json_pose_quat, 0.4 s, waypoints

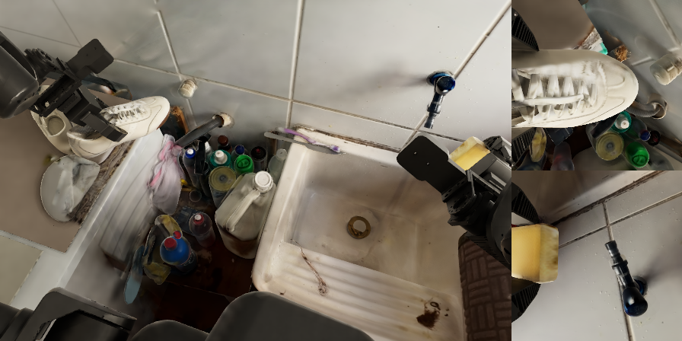R 475 -234 264, 79 -20 -58, 50 -33 80, 56. L 428 492 105, 27 -19 -94, -56 -83 0, 77. Camera 106 32 751, 43 15 -89, 32 -95 0
{"right": {"position": [0.475, -0.234, 0.264], "rotation": [0.334, 0.751, 0.474, 0.314], "gripper": 0.056}, "left": {"position": [0.428, 0.492, 0.105], "rotation": [0.050, 0.943, -0.288, 0.160], "gripper": 0.077}}

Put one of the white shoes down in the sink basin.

{"right": {"gripper": 0.015}, "left": {"position": [0.415, 0.330, 0.130], "rotation": [0.057, 0.907, -0.383, 0.167], "gripper": 0.036}}
